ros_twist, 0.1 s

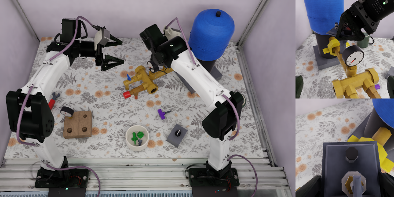R 424 -113 275, 66 -24 -71, -33 -94 2, 58. L 403 76 312, 11 -97 -22, -99 -12 1, 92. Camera -161 4 956, 49 -4 -87, -1 -100 4

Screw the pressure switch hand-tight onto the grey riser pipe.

right_twist: {linear: {x: -0.003, y: -0.004, z: 0.001}, angular: {x: 0.00, y: 0.00, z: 0.00}}
right_gripper: {position: 0.025}
left_twist: {linear: {x: 0.000, y: 0.000, z: 0.000}, angular: {x: 0.00, y: 0.00, z: 0.00}}
left_gripper: {position: 0.093}
